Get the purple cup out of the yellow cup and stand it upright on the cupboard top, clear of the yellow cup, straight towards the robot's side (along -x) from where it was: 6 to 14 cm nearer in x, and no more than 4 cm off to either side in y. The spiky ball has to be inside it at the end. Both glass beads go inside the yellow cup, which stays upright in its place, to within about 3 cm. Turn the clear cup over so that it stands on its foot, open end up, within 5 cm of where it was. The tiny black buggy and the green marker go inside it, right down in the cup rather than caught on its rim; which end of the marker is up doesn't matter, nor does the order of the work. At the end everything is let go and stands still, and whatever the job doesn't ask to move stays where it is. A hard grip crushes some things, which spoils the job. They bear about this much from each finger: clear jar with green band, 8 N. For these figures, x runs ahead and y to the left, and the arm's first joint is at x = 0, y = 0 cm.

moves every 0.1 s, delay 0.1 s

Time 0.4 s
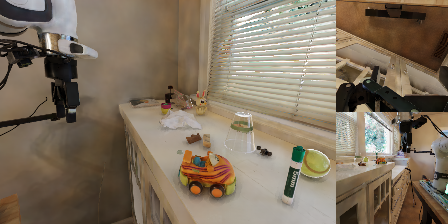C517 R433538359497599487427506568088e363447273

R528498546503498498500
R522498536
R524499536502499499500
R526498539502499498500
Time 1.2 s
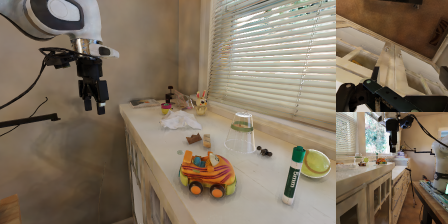C517 R444538379499600494425503566088e377440288

R532498543502498497500
R527498533501498497500
R528498535501498497500
R530498537502498497500
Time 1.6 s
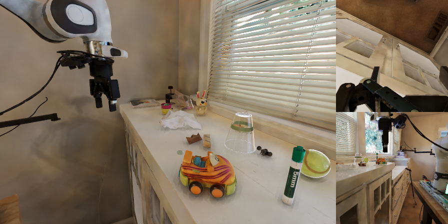C517 R450538389500600496424503564088e383438296

R533497542503498496500
R527498533502499497500
R528499535502499497500
R530499538502499497500
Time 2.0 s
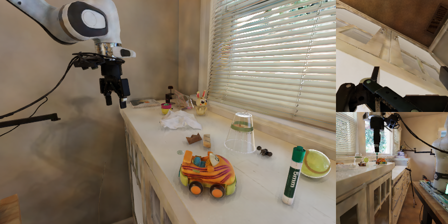C517 R457538399502600500423502563088e390438304

R533498543503498496500
R527498534502499497500
R528499536502499497500
R529498538502499497500
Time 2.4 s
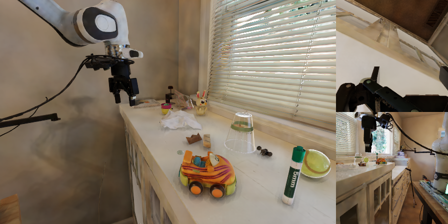C517 R462538408503600502422501562088e396439310

R533497543503498497500
R527498535502499497500
R528499536502499497500
R529499539502499497500
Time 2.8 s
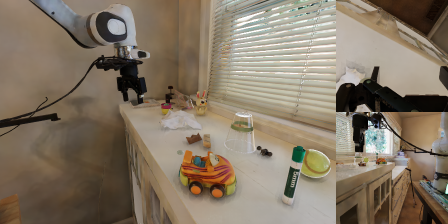C517 R468539418505600505421501561088e402440317

R532497544503498496500
R527497536503499497500
R528498537503499497500
R529498540503499497500
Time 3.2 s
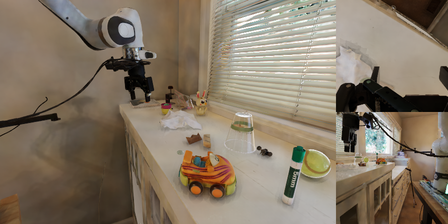C517 R475539428506599508420500560088e409444324

R532497545503498497500
R526498536503499497500
R526499538503499497500
R527499540503498497500
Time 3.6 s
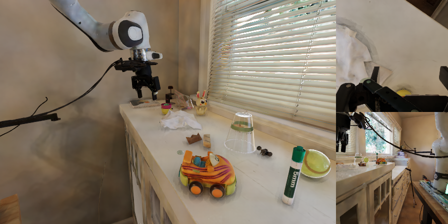C517 R481539437508599511419500559088e414447330

R530497546503498496500
R525497538503498497500
R526498539503498497500
R527498538502498497500
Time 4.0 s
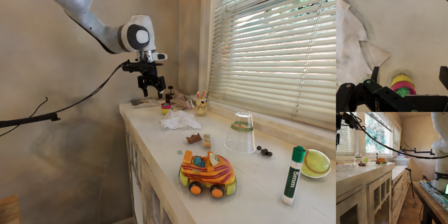C517 R486539447509599514419499558088e419452336

R527497538502498497500
R525497535502498497500
R522497530501498498500
R519497524
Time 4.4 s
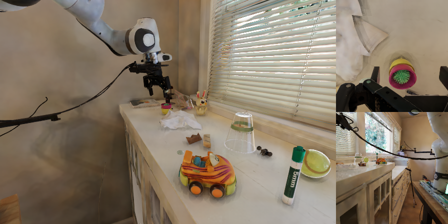C517 R492539457511598518418499557088e423458342

R516496520499498498500
R514496516
R512496513499498498500
R510496511
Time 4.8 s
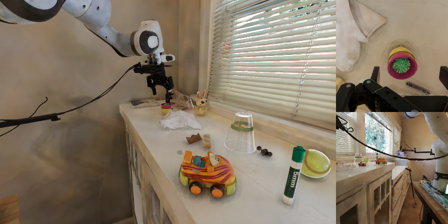C517 R496540463512597520418499557088e427464347

R510496509
R510496508
R509496507499498499500
R508496505
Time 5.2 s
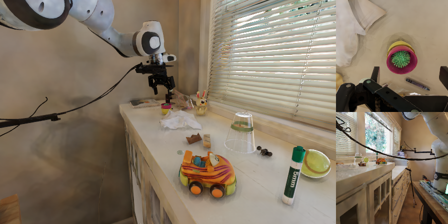C517 R498540466512597520417498556088e428466349

R506496502
R504496501
R503496499
R503496499
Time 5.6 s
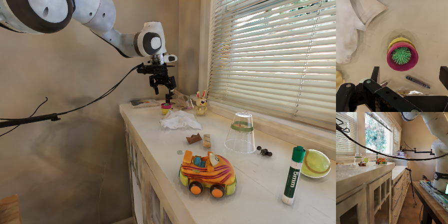C517 R499540467512597521417498556088e428467350

R502496499
R502498500
hold
hold
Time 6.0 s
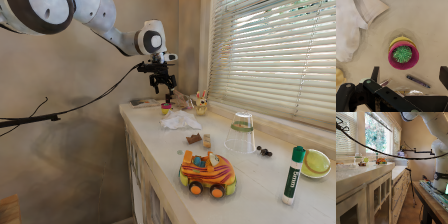C517 R499538466512597520417499555088e429468350

hold
hold
hold
hold
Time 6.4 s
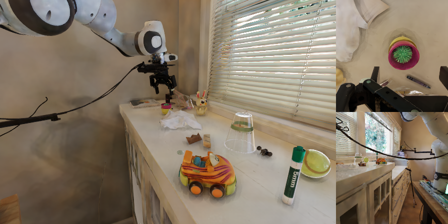C517 R499539467512597519416500555088e429469351

hold
R501509500
R502518502
R503526503
R504529505
R505527507
R504521507
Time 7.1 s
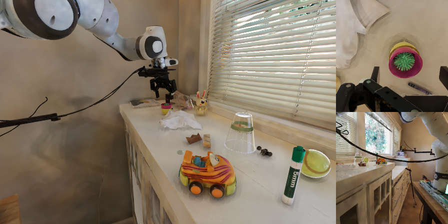C517 R499545467511598518416500555088e430470352

R504516507
R504511506502501498500
R504509506502501498500
R504509506502501498500
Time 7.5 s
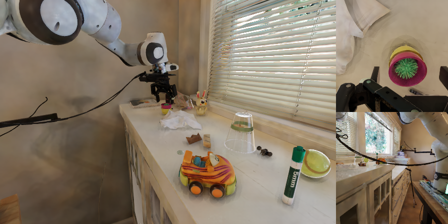C517 R500551467511598517416500555088e431473353

R504509507503501498500
R504510507503501498500
R504508506503501498500
R504505505503501499500
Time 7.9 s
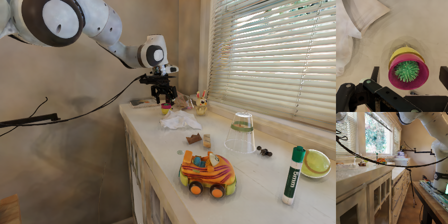C517 R500553468511598517416500554088e431474354

R503502504502501499500
R503501504
R503500504502501499500
R503500504502501499500
R502500504
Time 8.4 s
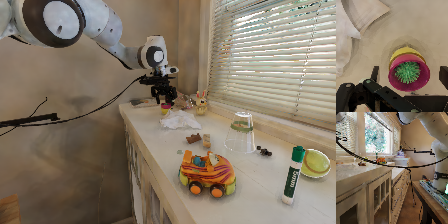C517 R501554468512598518416500554088e431474354

R501501503
R500501502
hold
hold
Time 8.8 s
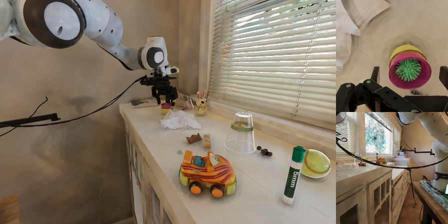C517 R501554469512597519416500555088e431474354

hold
hold
hold
hold
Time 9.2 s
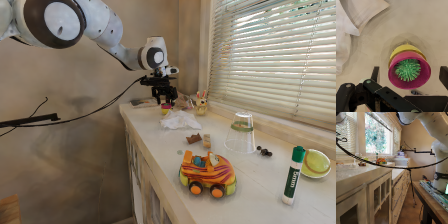C517 R501554469512597519417500555088e431474354

R500500499500500500460
R500500499500500500460
R500500499500500500460
R499500499500500500460
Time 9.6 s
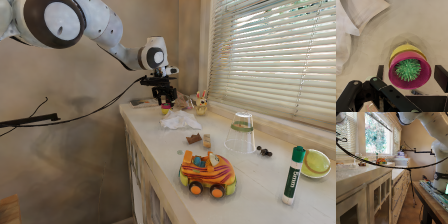C517 R501554469513597519417500555067e431474354

R499500499500500500460
R499500499500500500460
R499500499500500500460
R499500499500500500460
